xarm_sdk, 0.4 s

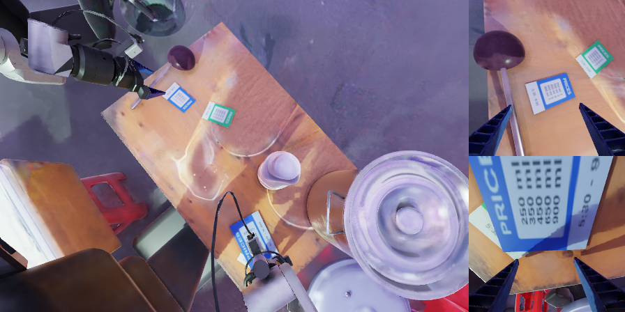R 209 -218 17, -4 -15 -99, 97 -24 0, 81. L 335 498 109, 59 -24 -77, -16 -97 17, 97. Camera 306 74 761, 9 9 -99, 75 -66 1
right.set_servo_cartesian([208.6, -218.4, 17.0, -179.9, 9.2, 76.1])
right.set_gripper_position(663)
left.set_servo_cartesian([335.1, 498.2, 109.1, 167.4, -37.7, -1.7])
left.set_gripper_position(799)

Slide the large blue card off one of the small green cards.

right.set_servo_cartesian([207.8, -217.4, 14.9, -179.8, 9.1, 76.4])
right.set_gripper_position(660)
left.set_servo_cartesian([335.1, 498.2, 109.3, 167.4, -37.7, -1.7])
left.set_gripper_position(807)
